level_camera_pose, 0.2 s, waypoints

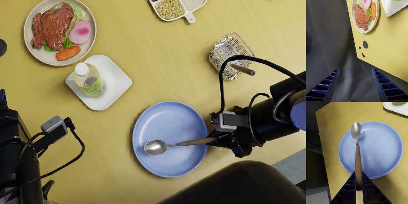R 143 920 63, -70 68 -22, -5 26 96, 13. L -313 773 133, -27 56 78, 10 82 -56, 71. Camera 1008, 0 98 18, 100 0 0
R536730266430568478495526596013 L422693283473556578510582444071

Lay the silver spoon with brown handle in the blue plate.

R535735266430569479496526596000 L422694283473557578474574437070
